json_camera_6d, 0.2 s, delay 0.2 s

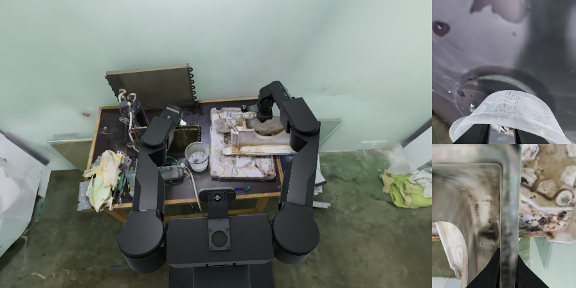R 223 -116 1270, 5 51 86, 1 -86 51, 11. L -216 -90 1398, -7 23 97, -32 92 -24, 23. Camera 1198, -2 -48 -88
{"right": {"position": [0.223, -0.116, 1.270], "rotation": [-0.999, 0.018, 0.051, 0.011, -0.862, 0.508], "gripper": 0.011}, "left": {"position": [-0.216, -0.090, 1.398], "rotation": [0.945, 0.326, -0.004, -0.317, 0.917, -0.241], "gripper": 0.023}}

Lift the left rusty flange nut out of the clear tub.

{"right": {"position": [0.223, -0.116, 1.270], "rotation": [-0.999, 0.018, 0.051, 0.011, -0.861, 0.508], "gripper": 0.000}, "left": {"position": [-0.222, -0.090, 1.398], "rotation": [0.945, 0.327, 0.002, -0.316, 0.915, -0.249], "gripper": 0.024}}
